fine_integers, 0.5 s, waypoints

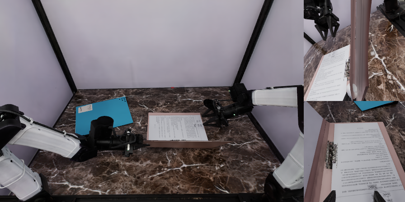R 327 -239 107, 13 80 -59, 99 -13 4, 49. L 184 35 127, 15 -95 -29, -89 0 -46, 8. Camera -185 2 657, 77 1 -64, 0 -100 -2
32706,-23880,10735,-17680,-15944,-9464,4944,18407,3542,12746,12526,-17733,14444,824

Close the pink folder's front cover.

34714,-31139,11247,-17807,-15199,-9301,5050,21824,3651,14137,13892,-15526,11454,0
